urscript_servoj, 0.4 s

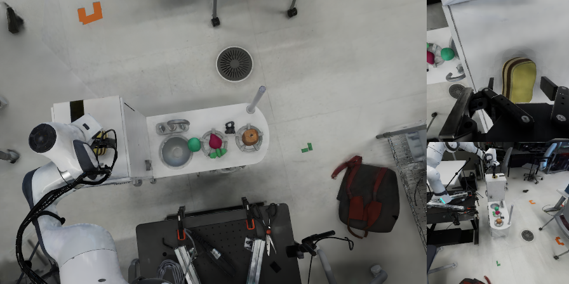R joints 48 46 -22 -80 16 126 30, 635 384 409, 5 0 -100, 11 99 1, 78. Camera 496 -5 1439, 10 0 -99, -10 -99 -1
servoj([0.8356, 0.8097, -0.3805, -1.3966, 0.2795, 2.1907, 0.5265])
rq_move(28)

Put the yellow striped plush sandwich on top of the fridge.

servoj([0.8403, 0.8023, -0.3827, -1.4129, 0.2758, 2.2067, 0.5189])
rq_move(27)
